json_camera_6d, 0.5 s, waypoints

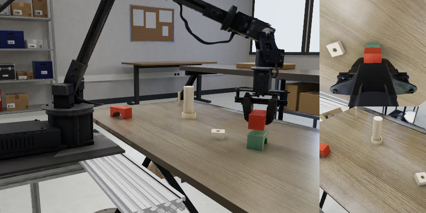R 198 20 576, 1 98 18, 88 8 -47, 29. Camera 186, 0 -98 -19
{"arm": {"position": [0.198, 0.020, 0.576], "rotation": [0.473, -0.162, 0.866, 0.881, 0.079, -0.467], "gripper": 0.029}}

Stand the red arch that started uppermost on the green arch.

{"arm": {"position": [0.198, 0.027, 0.573], "rotation": [0.486, -0.162, 0.859, 0.874, 0.081, -0.479], "gripper": 0.018}}
